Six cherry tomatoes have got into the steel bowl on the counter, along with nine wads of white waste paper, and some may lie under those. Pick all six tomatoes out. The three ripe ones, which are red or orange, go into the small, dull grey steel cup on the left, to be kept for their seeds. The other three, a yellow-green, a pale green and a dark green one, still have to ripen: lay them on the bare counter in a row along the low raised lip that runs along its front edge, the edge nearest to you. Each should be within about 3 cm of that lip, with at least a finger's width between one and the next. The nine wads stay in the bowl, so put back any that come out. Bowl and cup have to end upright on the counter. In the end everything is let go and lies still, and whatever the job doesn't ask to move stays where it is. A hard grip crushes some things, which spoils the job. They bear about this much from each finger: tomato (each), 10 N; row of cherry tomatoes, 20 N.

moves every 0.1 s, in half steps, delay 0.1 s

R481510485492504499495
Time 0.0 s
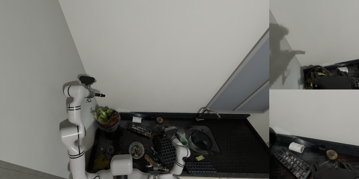C546 R570755370480557580597498525062e569744268 L433668394509579561598503483062e427639306

R462522468482508499495
R445526460478506500494
R446526458478508500494
R446526458480508499494e498500511
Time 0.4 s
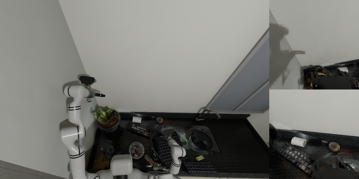C546 R563760363485567572598502519056e567744270 L433668394509579561598503483062e427639306

R444526459479508497494e503496516
R452526457477508496494
R453524459477508498494
R447524460478508500494
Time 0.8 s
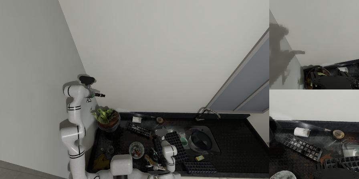C546 R552766354490579561599504511047e565744274 L433668394509579561598503483062e427639306

R444524459478508500494e496488539
R443524461480506499494e503486540
R455524461479506495494
R451524460477508498494
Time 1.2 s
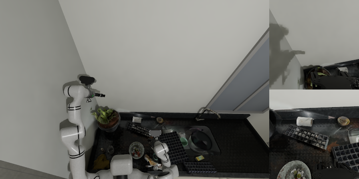C546 R541772345494588548600505503039e563742282 L433668394509579561598503483062e427639306

R444526459478508500494
R442526457478508500500e527464552
R455526459477506496500e528458556
R460522464477504496500
